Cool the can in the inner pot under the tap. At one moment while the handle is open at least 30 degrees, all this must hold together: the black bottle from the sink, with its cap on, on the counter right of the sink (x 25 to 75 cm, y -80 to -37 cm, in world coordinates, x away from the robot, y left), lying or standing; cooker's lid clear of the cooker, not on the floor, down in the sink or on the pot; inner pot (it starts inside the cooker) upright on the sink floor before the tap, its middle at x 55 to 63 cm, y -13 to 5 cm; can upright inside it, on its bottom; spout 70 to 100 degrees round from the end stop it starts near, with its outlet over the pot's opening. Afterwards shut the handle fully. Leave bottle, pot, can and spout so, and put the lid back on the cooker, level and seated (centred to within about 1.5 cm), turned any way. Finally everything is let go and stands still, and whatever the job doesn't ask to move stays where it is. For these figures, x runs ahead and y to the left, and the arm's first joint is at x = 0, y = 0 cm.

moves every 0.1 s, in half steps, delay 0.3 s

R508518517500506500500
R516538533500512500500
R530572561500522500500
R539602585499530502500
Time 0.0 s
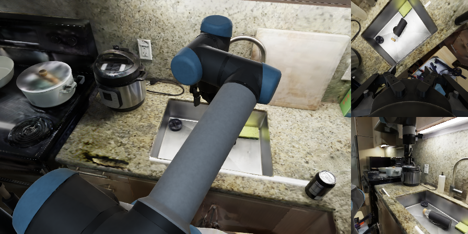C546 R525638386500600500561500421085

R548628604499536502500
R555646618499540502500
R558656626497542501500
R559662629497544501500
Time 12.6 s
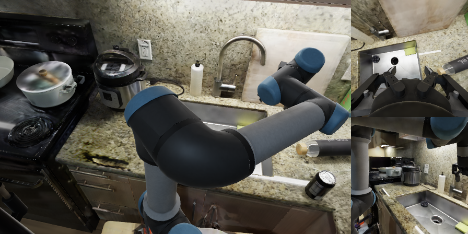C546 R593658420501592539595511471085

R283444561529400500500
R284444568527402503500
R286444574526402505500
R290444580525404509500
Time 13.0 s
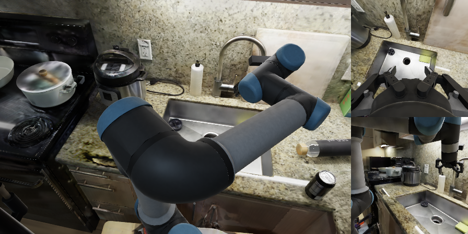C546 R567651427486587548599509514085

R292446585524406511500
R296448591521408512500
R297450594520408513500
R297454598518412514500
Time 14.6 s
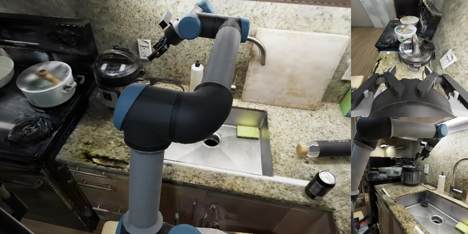C546 R471633473427568512517501599085

R438500532
R464500517
R482500507
R489500504
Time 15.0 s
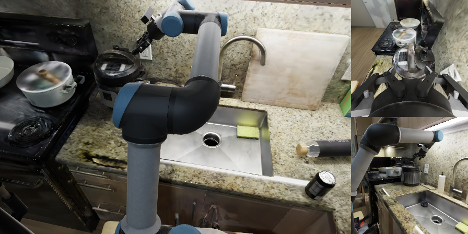C546 R454633482427567510514501599085

R493500501
R496498500
hold
hold
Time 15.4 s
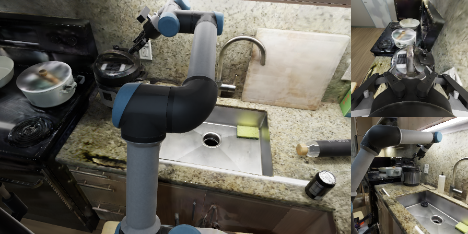C546 R452633483427567510514501599085

hold
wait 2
R477506503500500500469
R451510507500502500469
R416518513500502500469
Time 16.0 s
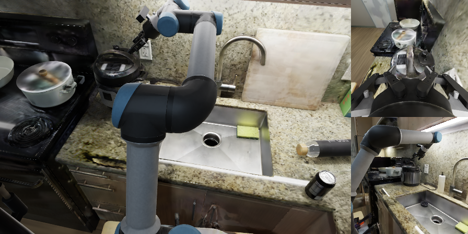C546 R451633484427567510514500599085

R388528516
R388538516499502502484
R395546515
R415550510
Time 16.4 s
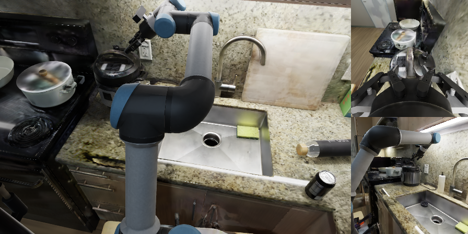C546 R446633484427567510514500599063

R432552509
R454540506
R472530503
R485520500
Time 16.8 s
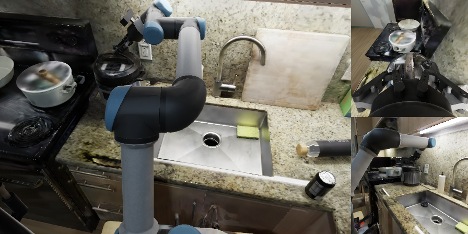C546 R433637486427567511515500599054

R494514499
R496510498498502499460
R498508499498502499460
R498506499498500499460
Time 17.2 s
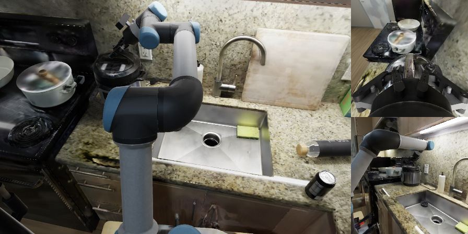C546 R429640487426567511515500599054

R500504500
R500502500500500500461
R502500501500500500475
R504500502500500500479
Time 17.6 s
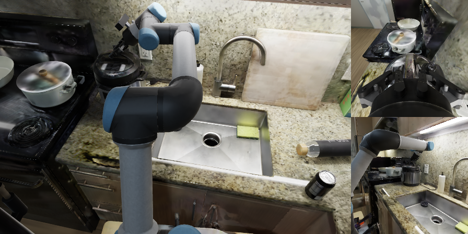C546 R429642487427567511515500599032

R504500502500500500479
R504500502500500500479
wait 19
R502482501
R502464501
R500450500
R499436502
R499440502
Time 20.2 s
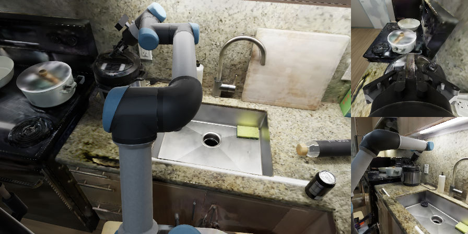C546 R428642487427567511515501599021

R499454502
R501468472
R503476444
R506480391
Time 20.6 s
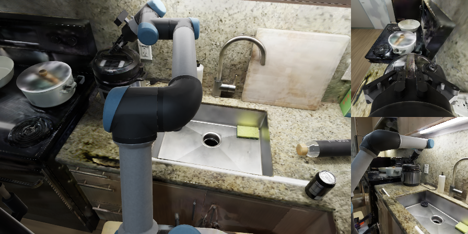C546 R429637487427567510515502599021

R508480348
R512482315
R513484292
R515484279
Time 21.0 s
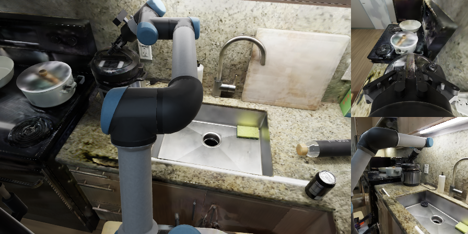C546 R428636483427567510515502599021

R515486273
R517486269
R517488269
R516522291
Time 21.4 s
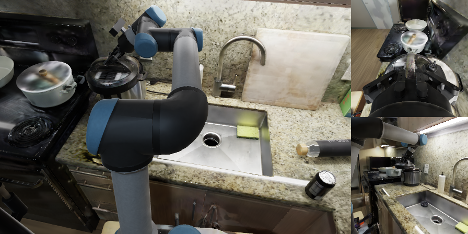C546 R430635457427567510515502599021

R513558311
R510606364
R507642411
R504668451
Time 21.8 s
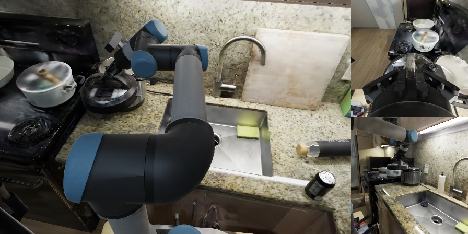C546 R431635433427567510515502599021

R503682477
R502688490
R502690496
R503670499
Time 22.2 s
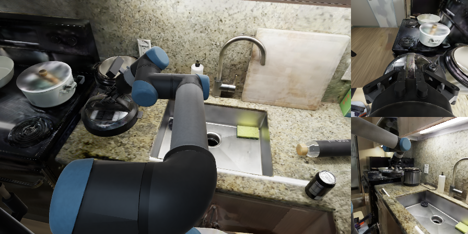C546 R432652417427567510515502599021

R503650499
R502616501
R504588502
R503554503
